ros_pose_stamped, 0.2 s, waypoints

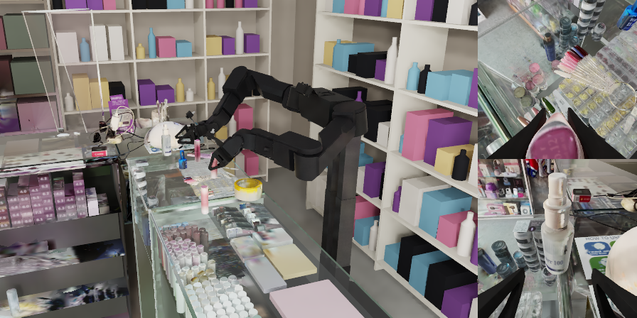R 532 -386 72, 95 -8 -31, -8 -100 0, 73. L 506 67 95, 53 -43 -74, -64 -77 -1, 23. Camera 987 1688 742, -32 -88 -34, -94 34 0
right_pose: {position: {x: 0.5322, y: -0.3861, z: 0.0721}, orientation: {x: 0.810, y: -0.032, z: 0.585, w: 0.026}}
right_gripper: {position: 0.0727}
left_pose: {position: {x: 0.5060, y: 0.0671, z: 0.0952}, orientation: {x: 0.876, y: -0.318, z: 0.344, w: 0.119}}
left_gripper: {position: 0.0234}

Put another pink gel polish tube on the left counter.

right_pose: {position: {x: 0.5322, y: -0.3861, z: 0.0720}, orientation: {x: 0.810, y: -0.032, z: 0.585, w: 0.026}}
right_gripper: {position: 0.0723}
left_pose: {position: {x: 0.5151, y: 0.1388, z: 0.0849}, orientation: {x: 0.885, y: -0.295, z: 0.343, w: 0.112}}
left_gripper: {position: 0.0000}
